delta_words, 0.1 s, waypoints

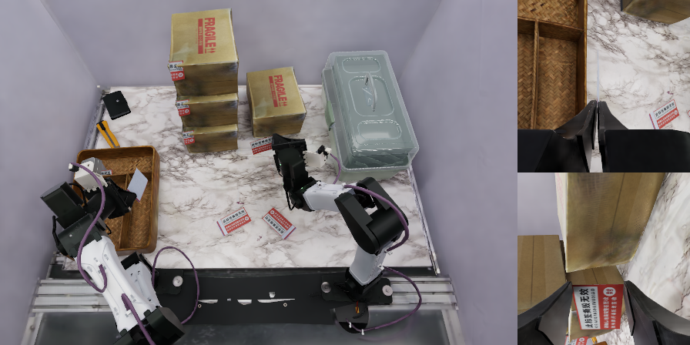R 72 869 555, 3 28 96, 22 93 -28, 52. L -346 799 341, 15 54 83, 91 -40 10, 0. Camera 982, 1 89 46, 100 -1 0

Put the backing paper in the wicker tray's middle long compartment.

R right 17 down 4 away 18 tipaway 9 cw 10 tipleft 5 close 6 L left 37 down 16 near 22 tipnear 4 cw 2 tipleft 2 close 1
